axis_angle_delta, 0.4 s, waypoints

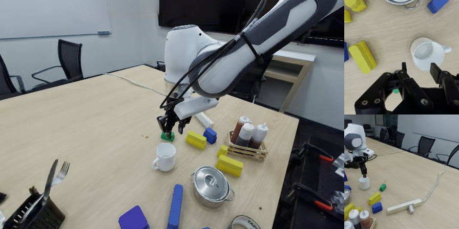R 601 307 160, -1 0 -100, 24 97 0, 48. Camera 338 633 534, 54 -62 -57, -73 -68 5

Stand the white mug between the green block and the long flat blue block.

done
